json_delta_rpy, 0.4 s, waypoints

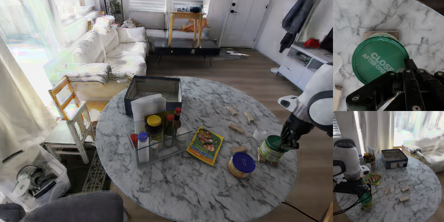R 385 -173 118, -2 -1 -100, -48 88 1, 2. Camera 370 452 604, 59 -51 -63, -62 -78 6

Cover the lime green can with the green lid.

{"arm": {"position": {"x": 3.2, "y": -1.2, "z": 2.8}, "rotation": {"roll": 0.5, "pitch": -1.1, "yaw": 0.8}, "grip": 0.00}}
